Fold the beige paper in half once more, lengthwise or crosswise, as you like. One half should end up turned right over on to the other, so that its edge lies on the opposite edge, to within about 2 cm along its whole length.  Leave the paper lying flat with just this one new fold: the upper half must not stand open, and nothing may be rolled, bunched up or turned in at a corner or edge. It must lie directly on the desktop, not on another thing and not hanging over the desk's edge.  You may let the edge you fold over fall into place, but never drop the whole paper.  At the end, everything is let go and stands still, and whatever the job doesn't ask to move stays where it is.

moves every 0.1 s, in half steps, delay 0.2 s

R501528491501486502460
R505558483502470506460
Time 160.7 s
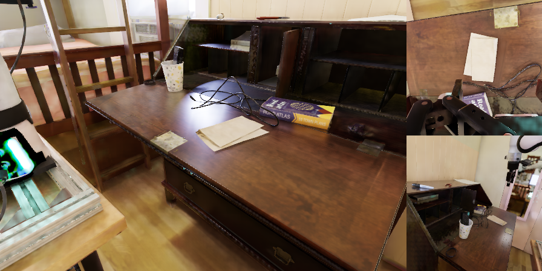C529 R497484393510597476441525576083e384411352

R507558483504470505460
R507570478504464505463
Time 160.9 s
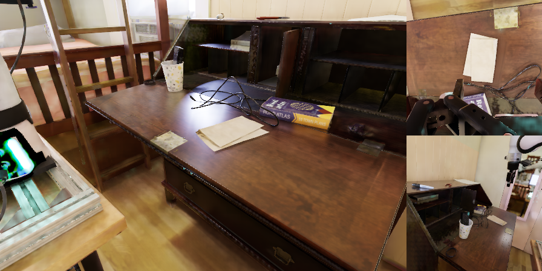C529 R496485392510597477438525575076e384411352

R509576478506458504472
R507560483505464502481
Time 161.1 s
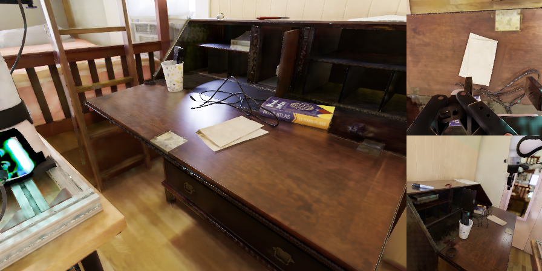C529 R497490391510597478432523570057e384411351

R504566482506462504491
R506570481506456504500
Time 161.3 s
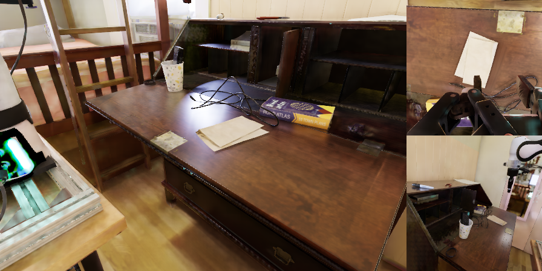C529 R498496389510597480426521564038e384411351

R506558485505464502500
R507566483505460502500
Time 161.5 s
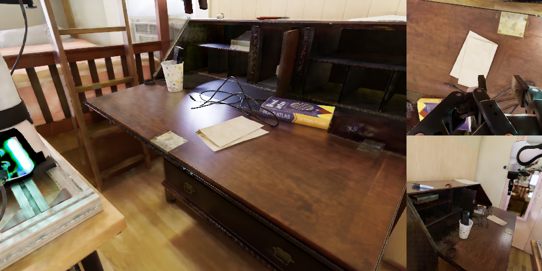C529 R498501388509598481420519557033e385411350

R509574482506456504500
R508560487505464502500
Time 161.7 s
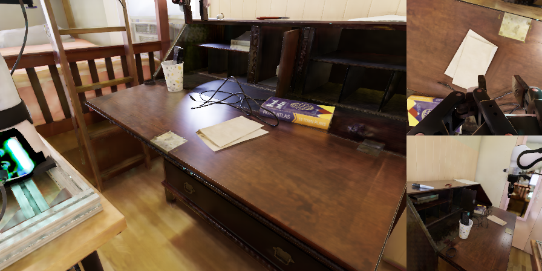C529 R498506386509598484415516550033e385412349

R509568482503462503500
R511574483504456505500
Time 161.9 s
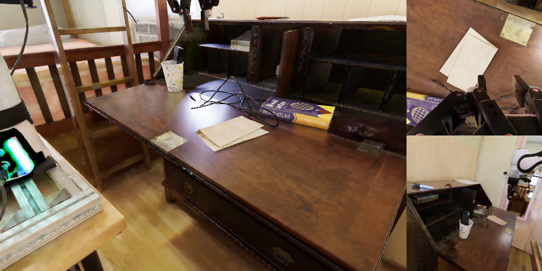C529 R498511384509599486410514541033e386412349

R510560486503464503500
R511568483506462504500
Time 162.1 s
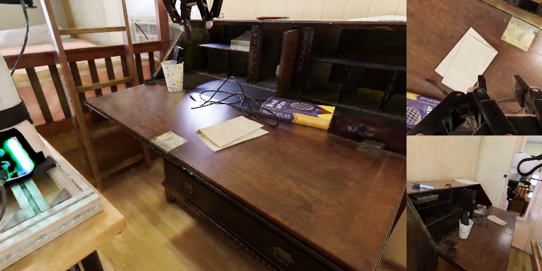C529 R498516383509599487407513533033e388411349

R511574483506456504500
R511560490505464502500
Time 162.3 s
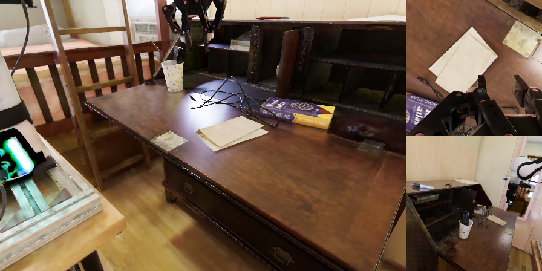C529 R499521381508599488404511524033e390411349

R509568489506462504500
R511574490508458506500
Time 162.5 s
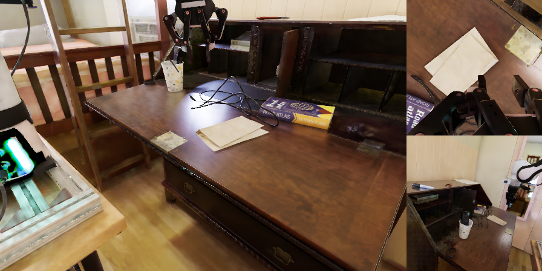C529 R499527379508599490402509515033e392411350

R510562492508466504500
R511570490508464506500
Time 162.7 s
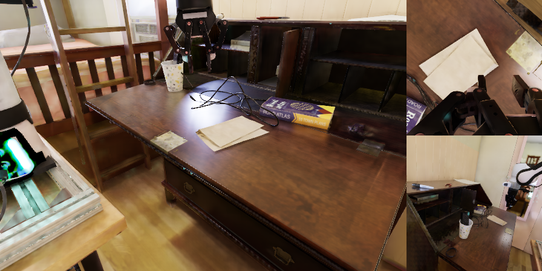C529 R500531378507599491400508505033e394411350

R512576487508460506500
R512562492508466504500
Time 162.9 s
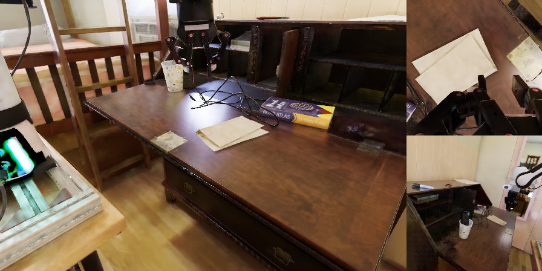C529 R500537376506600493400506496033e397411352

R512566487506466504500
R513564489505466502500
